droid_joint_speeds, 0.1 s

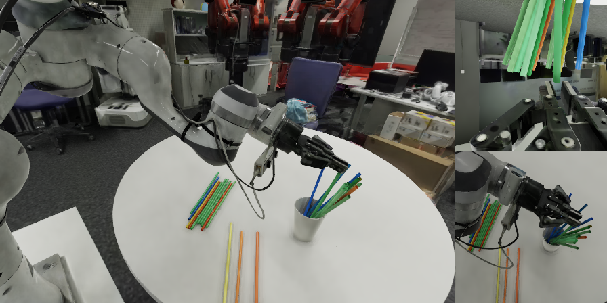R joints 57 67 -80 -124 -31 172 109, 626 -290 267, 30 -90 -31, 95 33 -2, 16. Camera 132 -418 545, 61 62 -49, 72 -69 2

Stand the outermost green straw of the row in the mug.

[0.00, 0.03, -0.02, -0.03, -0.01, 0.09, 0.00, 0.72]
